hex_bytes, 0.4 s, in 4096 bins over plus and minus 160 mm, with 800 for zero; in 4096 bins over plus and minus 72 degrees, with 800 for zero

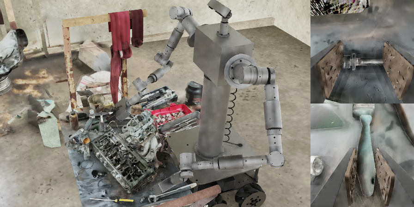R -285 1299 1716, -75 65 -9, -11 1 99, 20. L 19 1300 1178, -38 79 48, 79 0 62, 42. Camera 1317, 0 56 83, 100 0 0

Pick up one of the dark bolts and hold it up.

81B82C7FD802805800925800800800800800800FFF
